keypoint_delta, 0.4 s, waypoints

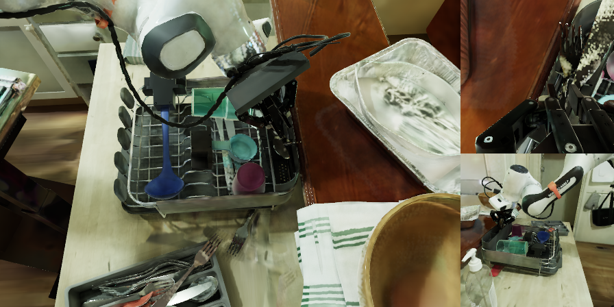R 104 577 368, 48 84 -25, -83 34 -44, 19. Camera 752, 0 89 46, 100 0 0

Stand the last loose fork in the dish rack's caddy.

R484427496497503500488505500
